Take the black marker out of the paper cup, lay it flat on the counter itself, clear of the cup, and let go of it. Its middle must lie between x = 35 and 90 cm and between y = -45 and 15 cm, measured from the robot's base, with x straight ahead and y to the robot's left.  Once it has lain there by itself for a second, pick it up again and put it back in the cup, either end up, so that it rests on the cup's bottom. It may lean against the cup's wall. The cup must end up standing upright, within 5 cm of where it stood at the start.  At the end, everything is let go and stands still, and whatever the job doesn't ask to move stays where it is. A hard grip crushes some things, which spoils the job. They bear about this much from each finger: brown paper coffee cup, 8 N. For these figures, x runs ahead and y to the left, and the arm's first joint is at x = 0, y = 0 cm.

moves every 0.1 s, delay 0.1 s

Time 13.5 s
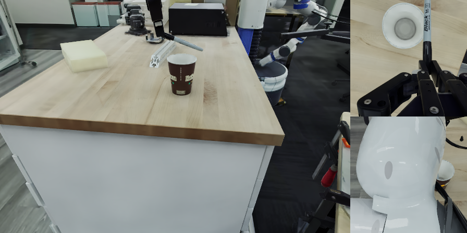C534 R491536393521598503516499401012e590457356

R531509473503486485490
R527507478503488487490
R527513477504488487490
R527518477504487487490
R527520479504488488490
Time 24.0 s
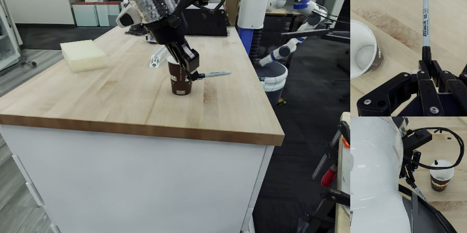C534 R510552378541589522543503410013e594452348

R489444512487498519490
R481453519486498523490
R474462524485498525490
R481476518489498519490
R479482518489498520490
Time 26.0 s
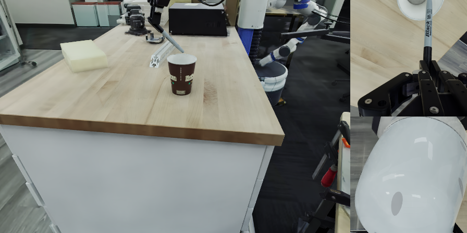C534 R485528397481597489543498410010e606446355

R500493501499498504490
R499493500499498504490
R499493500499498504490
R500493500499498504490
R501494500500499503490
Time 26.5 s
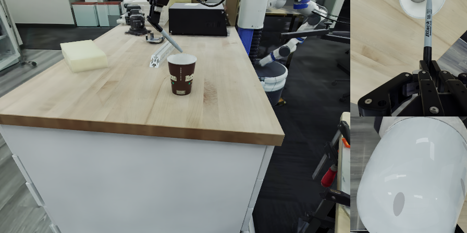C534 R484528397479597488544498410010e607446355

R502495499
R502497498
R503499497
R503501497
R503502498
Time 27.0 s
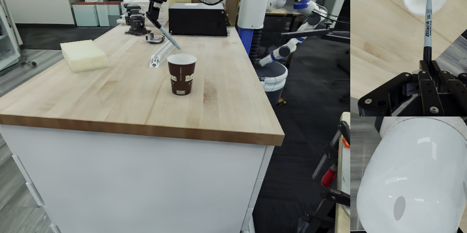C534 R484526397477597488544499410010e607446355

R502502499
hold
hold
hold
hold
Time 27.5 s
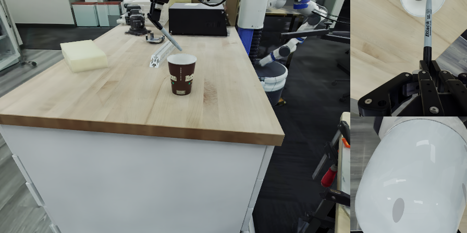C534 R485527397477597488544499410010e609445355

R505510504497500506490
R511520507495500511490
R519532510493500516490
R526539512492500517490
R524531507494500514490
R522532505495500513490
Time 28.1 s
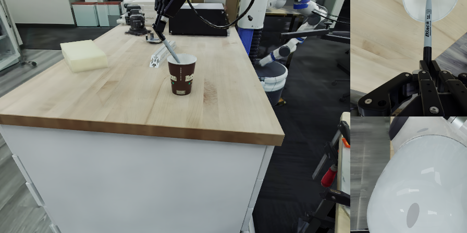C534 R489537402461590479544498410010e612444355

R518532502495499513490
R512525500496499510490
R510525501497499508490
R506523501498499507490
R501516499499499505490
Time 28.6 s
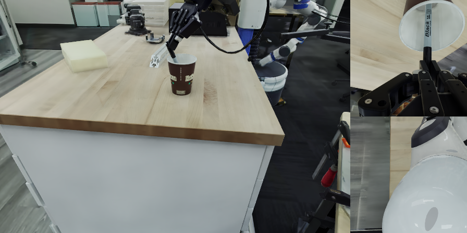C534 R495547403450583474543498410010e614443356

R498510499500499503490
R495504499500499502532
R493501499500499501532
R493500500500499501531
R494500500500499501522
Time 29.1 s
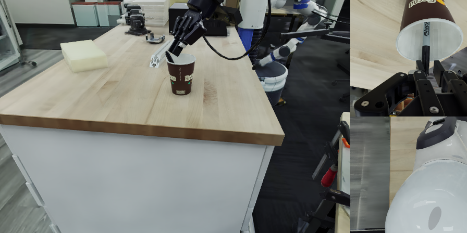C534 R496550403448581474543499410029e614444356

R494500501500499501513
R494500501
R495501502
R495501502
R497501502
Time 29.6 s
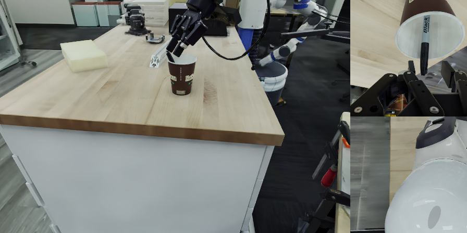C534 R495550403447581474544499410042e614444357

R498501502
hold
hold
hold
R506482501
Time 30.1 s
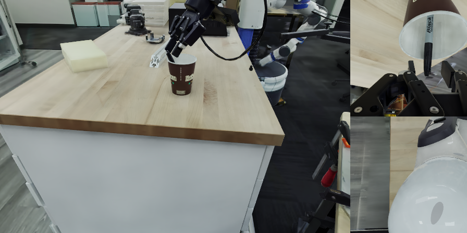C534 R494550403447581474544499410042e614444357

R511466503
R516452504
R522444503
R521457500
R518473497499500497500
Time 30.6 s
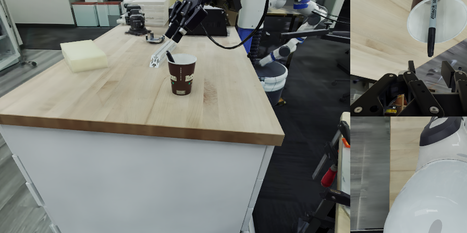C534 R495539406445579474544501410042e617442356

R515489495499500496500
R513499494498500495500
R512502495498500495500
R512502495498500496500
R510500496499500497500
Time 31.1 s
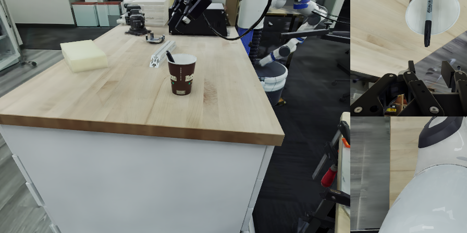C534 R497535406446580473545500410042e620441354

R507499497
R505498497
R503498497
R501499497
hold
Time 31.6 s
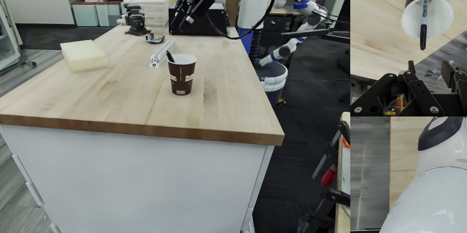C534 R499534406448581473544499410042e621441353

hold
hold
R499501501
R499501502
R499500502
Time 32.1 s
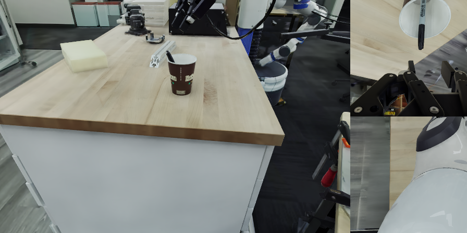C534 R500534405448581473545498411042e621441353

R498500501
R498500501
R498500501
R498500501
R498500501
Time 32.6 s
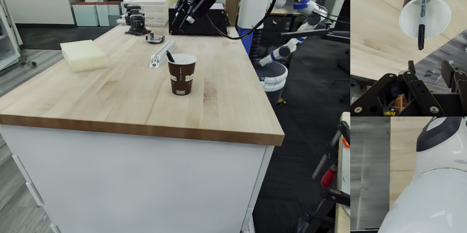C534 R500534405448581473545498411042e621441353

R498500501
R498500501
R498500501
R498500501
R498500502
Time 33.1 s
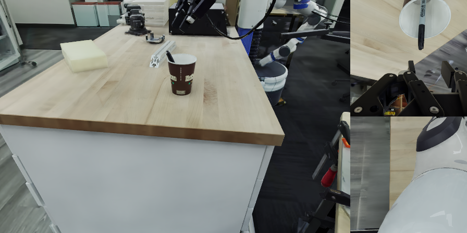C534 R500534405448581473545498411042e621441353

R499500502
R499501501
done
